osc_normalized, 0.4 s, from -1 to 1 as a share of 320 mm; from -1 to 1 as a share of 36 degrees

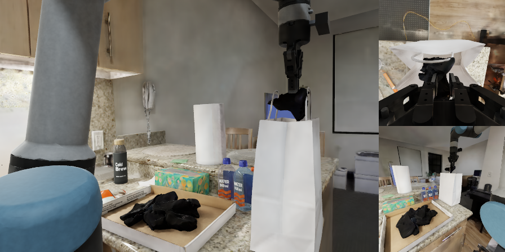R 564 -104 425, 0 1 -100, -100 -8 0, 19. Camera -86 -268 366, 78 62 -6, 62 -78 -3

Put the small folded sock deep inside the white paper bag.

[0.000, 0.001, -0.075, 0.000, 0.000, 0.000, 1.00]
